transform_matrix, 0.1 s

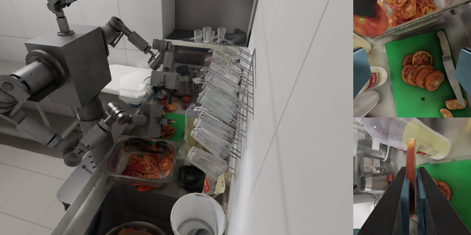R 457 -20 208, 39 74 -55, 6 -62 -78, 4. L 397 95 251, 0 -53 -85, -97 20 -12, 82. Camera 726 -793 888, -21 75 -63, 96 27 0
right matrix: 0.918 0.064 0.390 0.457 -0.270 -0.619 0.738 -0.020 0.289 -0.783 -0.551 0.208; gripper: 0.004
left matrix: -0.230 -0.973 -0.002 0.397 -0.823 0.195 -0.534 0.095 0.520 -0.121 -0.845 0.251; gripper: 0.082

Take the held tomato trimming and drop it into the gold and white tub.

right matrix: 0.785 0.107 0.610 0.546 -0.308 -0.786 0.535 -0.163 0.537 -0.608 -0.584 0.206; gripper: 0.000
left matrix: -0.230 -0.973 -0.005 0.396 -0.820 0.197 -0.537 0.092 0.524 -0.120 -0.843 0.250
